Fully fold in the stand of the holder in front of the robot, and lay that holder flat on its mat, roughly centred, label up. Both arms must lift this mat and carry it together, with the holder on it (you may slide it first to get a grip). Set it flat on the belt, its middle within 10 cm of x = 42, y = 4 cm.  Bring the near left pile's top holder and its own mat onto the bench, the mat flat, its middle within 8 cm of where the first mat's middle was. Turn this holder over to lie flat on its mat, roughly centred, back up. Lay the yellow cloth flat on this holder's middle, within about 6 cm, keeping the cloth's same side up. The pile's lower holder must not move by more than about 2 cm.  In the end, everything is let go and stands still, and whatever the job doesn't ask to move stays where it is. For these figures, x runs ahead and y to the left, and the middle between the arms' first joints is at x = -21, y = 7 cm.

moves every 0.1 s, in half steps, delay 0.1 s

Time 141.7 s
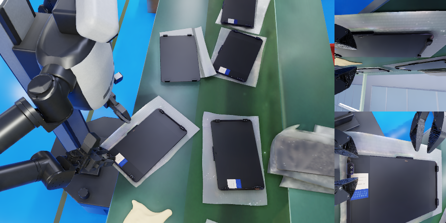C558 R442806385544577547573500432040e367691320 L462794420570527434520404482033e378718515

hold
hold
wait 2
R502504498
R503506496
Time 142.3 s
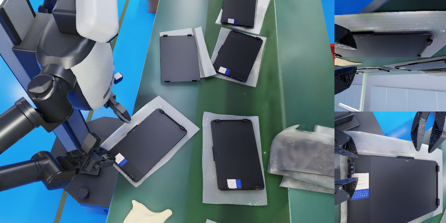C558 R442806385544577547573500432040e367691320 L462794420570527434520404482033e378718515

R502504496
R500504498
R500504500
R500504502
